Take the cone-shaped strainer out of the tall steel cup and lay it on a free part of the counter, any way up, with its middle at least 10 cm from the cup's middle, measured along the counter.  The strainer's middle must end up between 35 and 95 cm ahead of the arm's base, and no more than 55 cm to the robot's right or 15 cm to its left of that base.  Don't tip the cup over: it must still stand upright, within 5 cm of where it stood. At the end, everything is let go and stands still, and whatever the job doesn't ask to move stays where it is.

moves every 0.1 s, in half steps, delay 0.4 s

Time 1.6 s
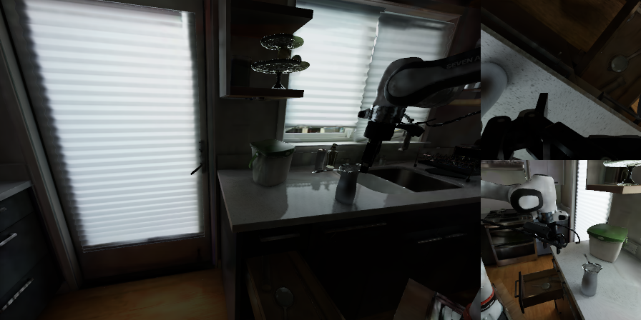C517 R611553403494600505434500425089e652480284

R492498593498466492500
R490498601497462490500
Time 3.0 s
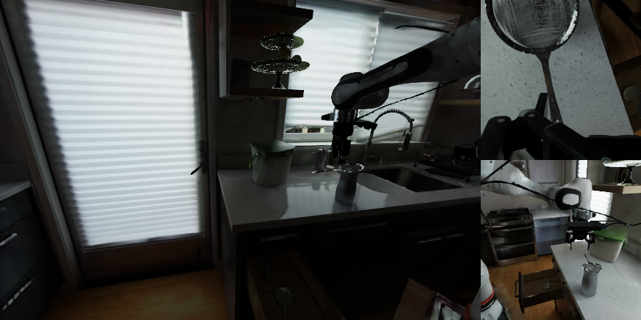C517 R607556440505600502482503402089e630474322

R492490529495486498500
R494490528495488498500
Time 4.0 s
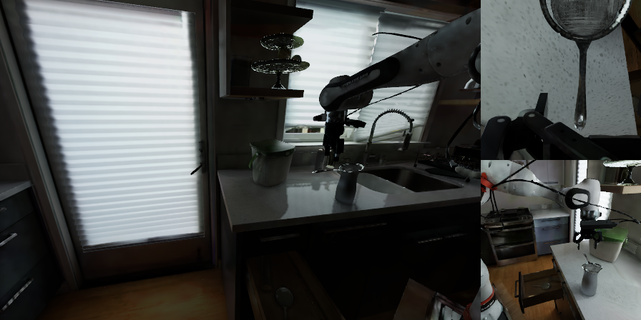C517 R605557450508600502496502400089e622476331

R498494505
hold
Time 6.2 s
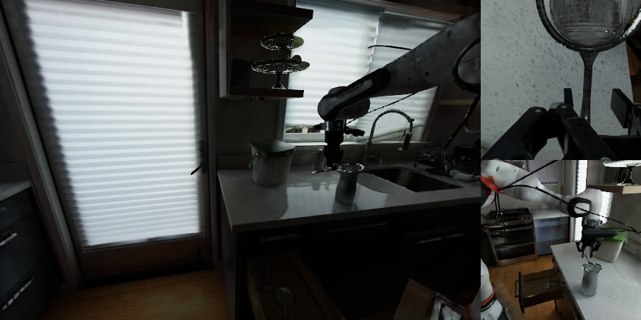C517 R608567449509600498497498400043e620478334

R502510504504498503486
R503510501504500503491
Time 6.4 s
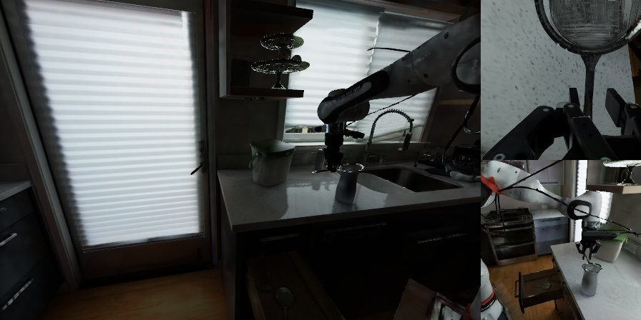C517 R608569450509600498497498400029e620478335

R502510499503500501491
R501508497501500502491
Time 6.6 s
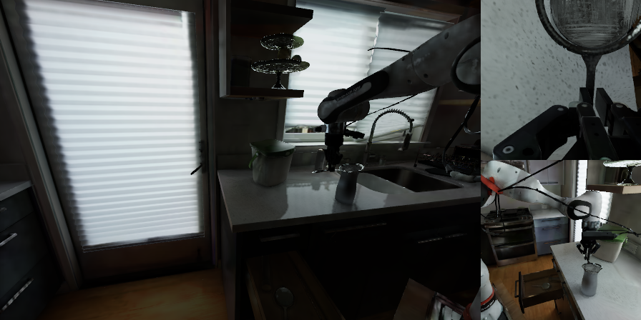C517 R608569450508600498497498400012e620478335

R500506496
R499504494
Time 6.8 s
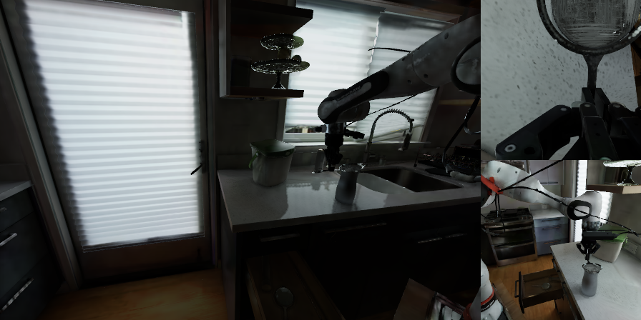C517 R608569450508600499497499400010e620478334

R500504496
R500504496
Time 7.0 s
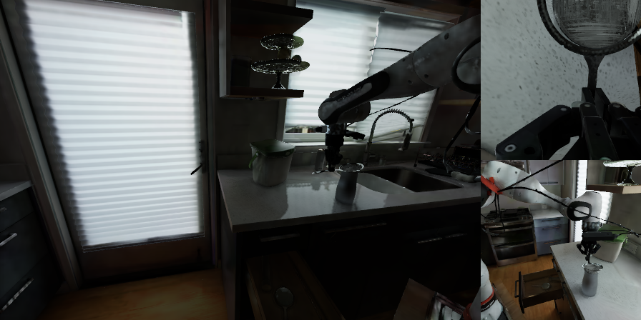C517 R608570451508600500497500400010e621478334

R500486496
R500468496
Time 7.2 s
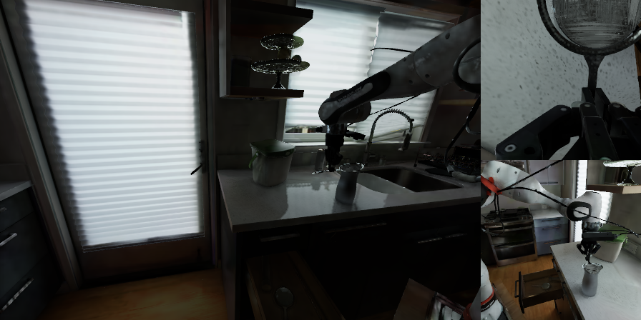C517 R608570451507600500497501400010e621478334

R500438496
R500408496
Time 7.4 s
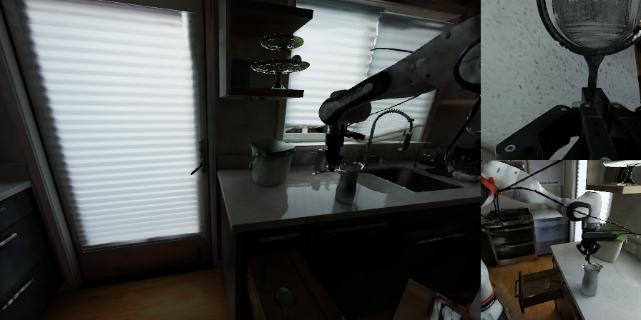C517 R608570451507600500497501400010e621477334

R500384500
R502374504
R503402505
R505434506
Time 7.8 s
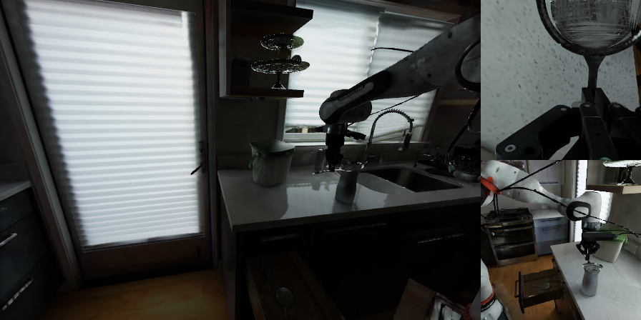C517 R608568450507600500497500400010e622477333

R505462506499500494491
R507476505498500492491
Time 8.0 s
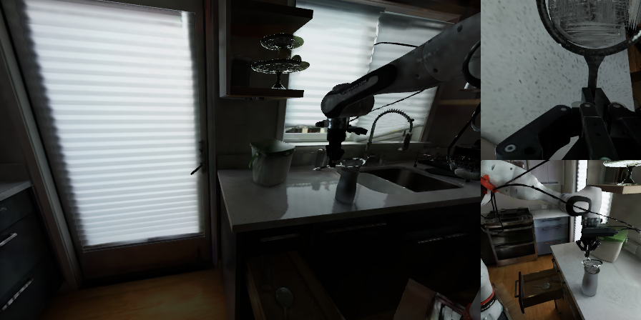C517 R608562449505600500497500400010e623477332

R507478505498500492491
R507478505498500492491
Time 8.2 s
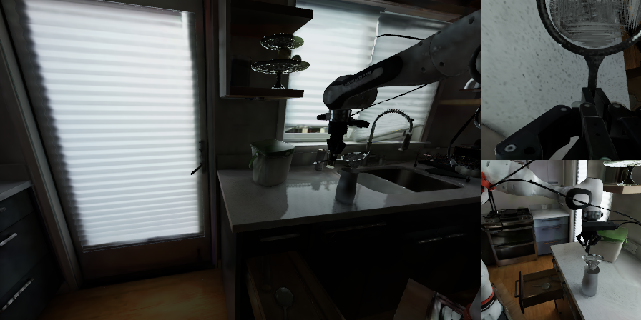C517 R608555449504600501497501400010e624476331

R508478507498500492491
R504482509499500494491
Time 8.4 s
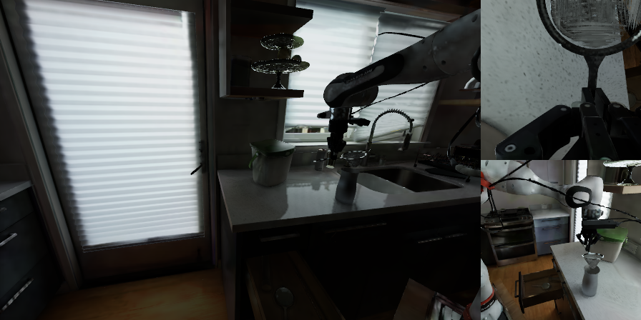C517 R608554449504600501497501400010e624476331

R503492510
R501498506
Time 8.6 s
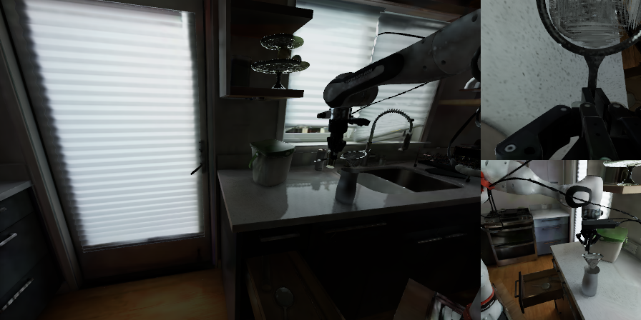C517 R608554449504600500497500400010e624476331

R502504504
hold
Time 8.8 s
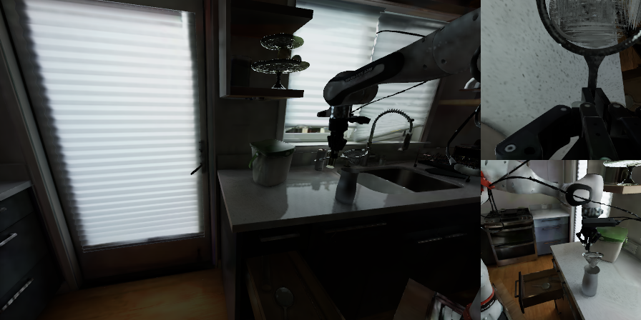C517 R608552449506600500498500400010e624476331

hold
hold
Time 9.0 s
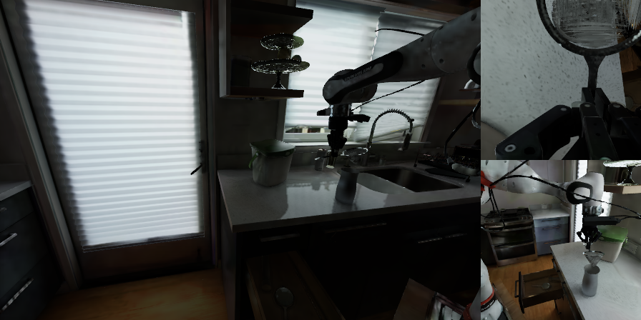C517 R608551450507600500498500400010e623476331

hold
hold
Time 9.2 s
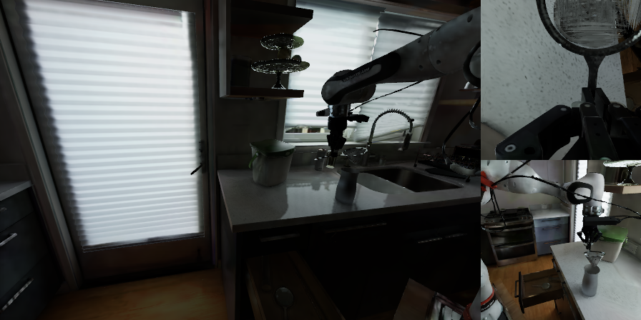C517 R608551450508600500498500400010e622477332

hold
hold
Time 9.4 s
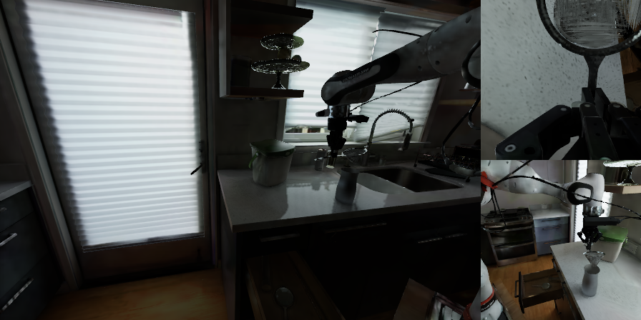C517 R608552450508600500498500400010e622477332

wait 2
R469498495504500500491
R439498494506500499491
R411498492511498499491
R395500491514498497491
R394504492514498497491
R395514491516498497491
R402522490516496497491
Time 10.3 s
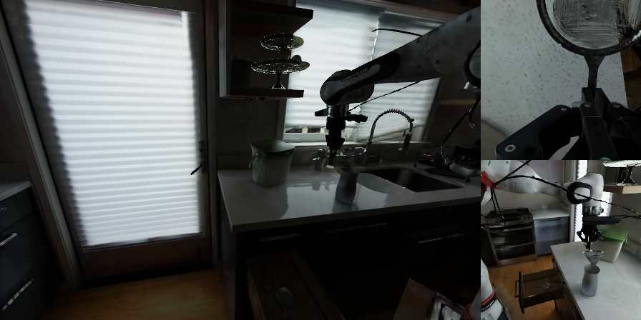C517 R605551450508600500498500400010e622477332

R404528491516496497491
R409540491517496498491
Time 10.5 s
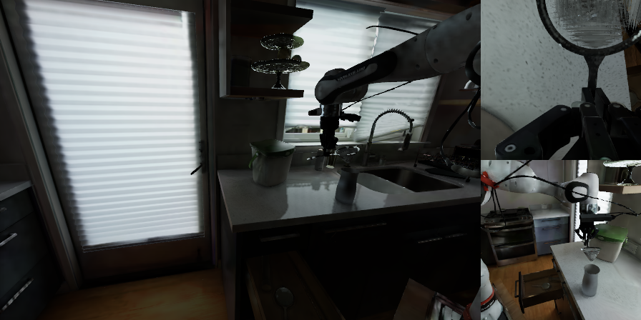C517 R597551450509600503499503400010e621477331

R411550492517496498491
R417560494517498498491
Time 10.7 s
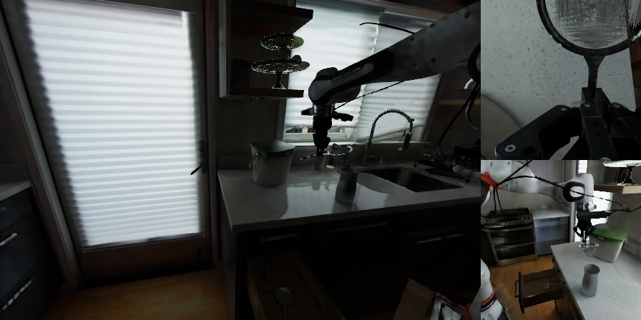C517 R589551449510599506499506400010e619477331

R426574494519498497491
R436586496518496496491
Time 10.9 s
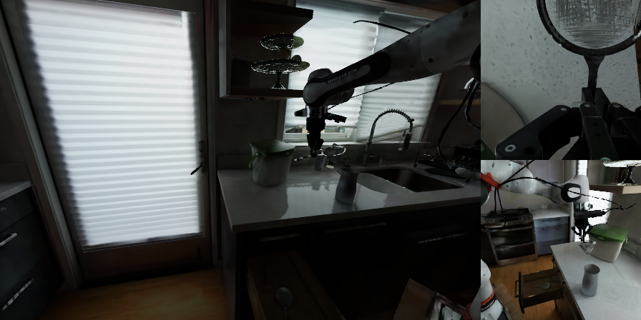C517 R582552449511599509501509400010e618477330

R443594497518496496491
R455602495516496497491
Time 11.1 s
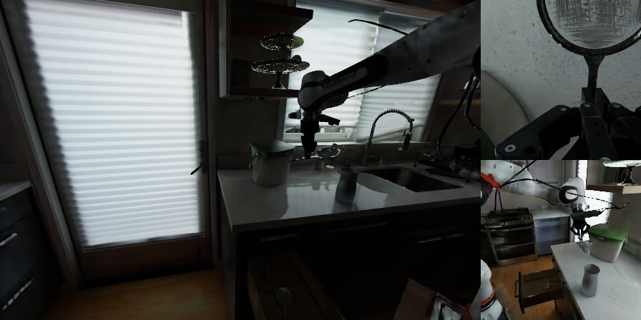C517 R576555448512598513502513401010e617477330

R467606496517496498491
R473606495517496498491
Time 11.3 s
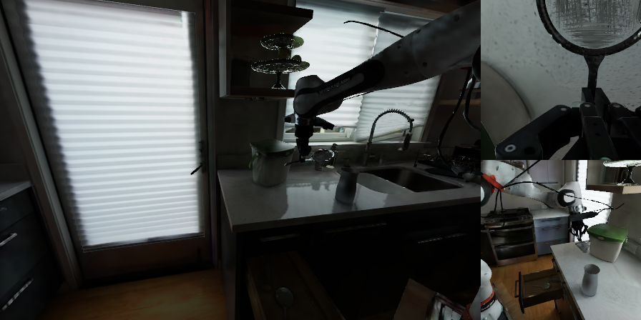C517 R570559448513598517503517402010e616477330

R482608495515496499491
R486606494513496500491
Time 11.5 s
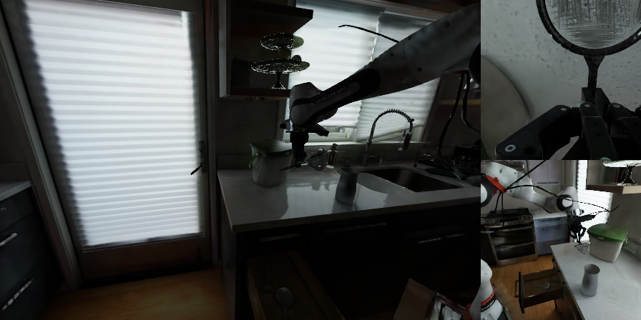C517 R566565448515597521504521402010e614477331

R489598492513496500491
R489574492509496500491
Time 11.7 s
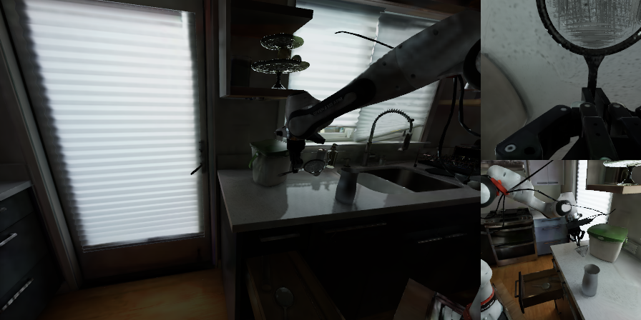C517 R564572448516596525505525403010e612478331

R489564492507498501491
R489554492508498503491
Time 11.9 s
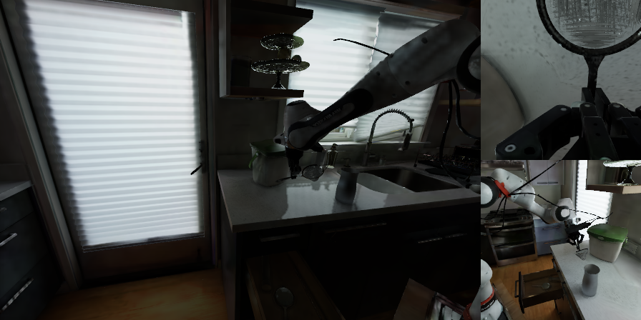C517 R564580448516594529507528404010e611479332

R490550494508498503491
R492548493505498502491
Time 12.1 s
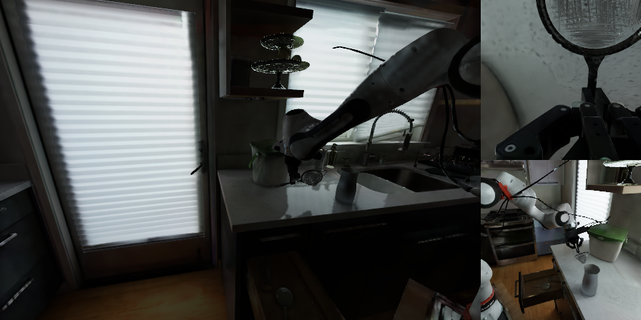C517 R564587448517593531508530405010e609480334

R492536493
R492530493
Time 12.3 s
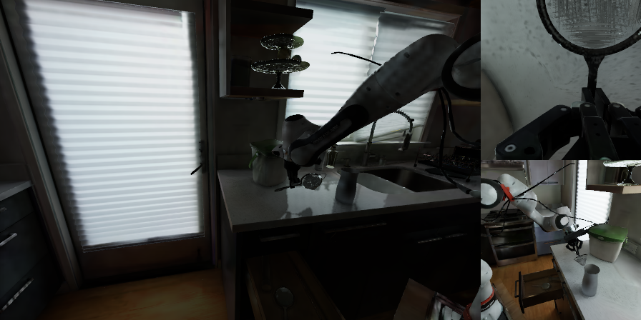C517 R563591448518593532508531405010e608480335

R493528495
R493528495
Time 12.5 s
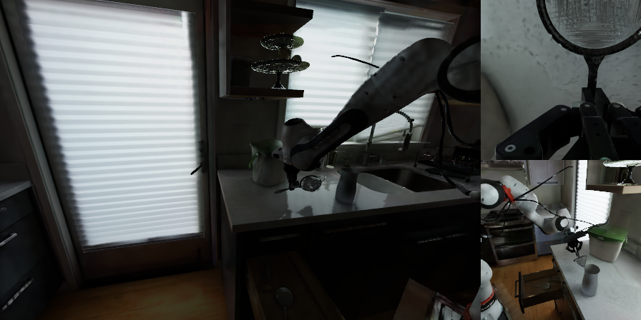C517 R563594448518593534508533406010e607481335

R495532494
R495532494
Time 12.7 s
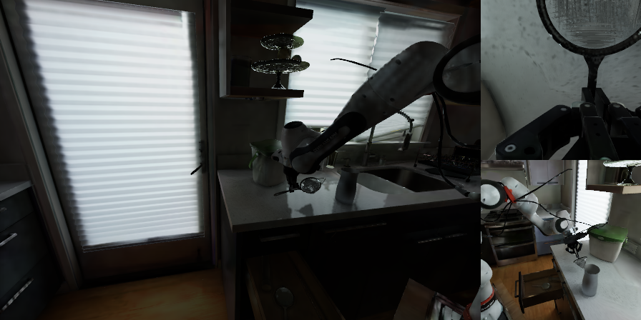C517 R563596448518592534509533406010e606481336

R495532494
R495526494
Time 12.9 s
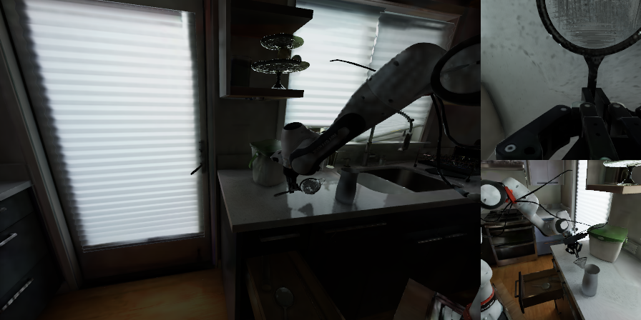C517 R563597448518592534509533406010e606482337

R496518496
R496514496
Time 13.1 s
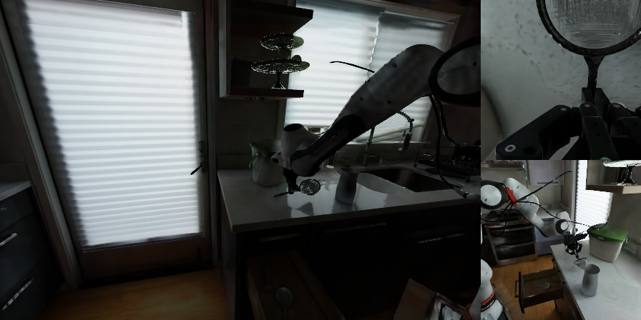C517 R563598448518592534509533406010e605482337

R496512496
R496512496
